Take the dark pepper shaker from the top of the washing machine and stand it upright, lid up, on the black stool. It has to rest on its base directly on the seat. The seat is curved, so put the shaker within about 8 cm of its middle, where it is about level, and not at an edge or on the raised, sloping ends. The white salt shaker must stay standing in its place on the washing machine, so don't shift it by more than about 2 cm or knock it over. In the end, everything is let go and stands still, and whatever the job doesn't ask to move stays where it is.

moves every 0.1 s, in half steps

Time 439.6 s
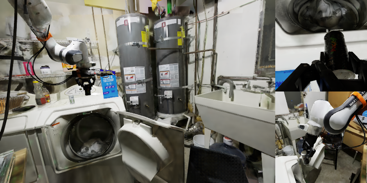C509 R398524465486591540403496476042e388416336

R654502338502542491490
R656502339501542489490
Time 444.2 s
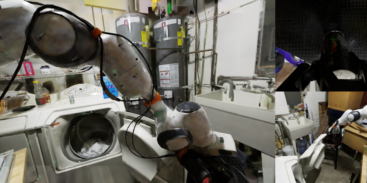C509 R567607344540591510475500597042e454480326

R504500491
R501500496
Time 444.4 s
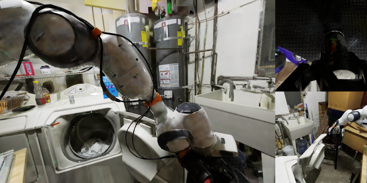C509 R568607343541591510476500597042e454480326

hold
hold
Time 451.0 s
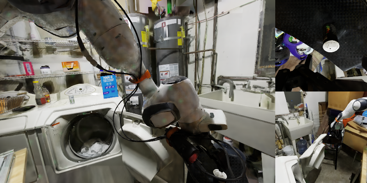C509 R557584341542590510476501597083e447455323

hold
hold
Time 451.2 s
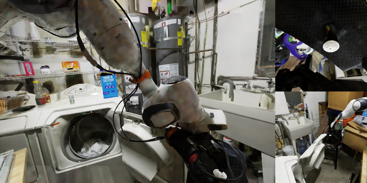C509 R557584341542590510476501597083e447455323

hold
hold
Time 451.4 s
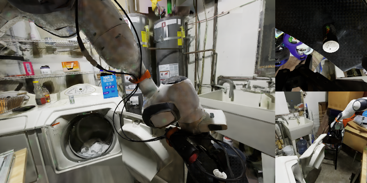C509 R557584341542590510476500597083e447455323

done
